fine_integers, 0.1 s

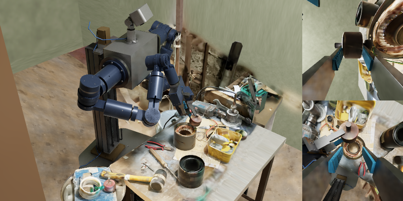R 427 -75 239, 33 14 -94, 27 -96 -5, 40. L 462 -23 169, 73 -65 -19, -23 3 -97, 37. Base. Head 5 58. Camera 950 -1453 1295, -38 73 -56, 89 46 0
42712,-7530,23870,-29750,-3985,-5280,4036,46184,-2310,16887,-9960,18870,-16443,3693,0,0,0,850,10106

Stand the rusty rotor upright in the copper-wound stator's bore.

42711,-7530,23869,-29754,-3977,-5280,4046,45534,-2655,16801,-9525,18597,-16685,0,-26,5,0,832,10093
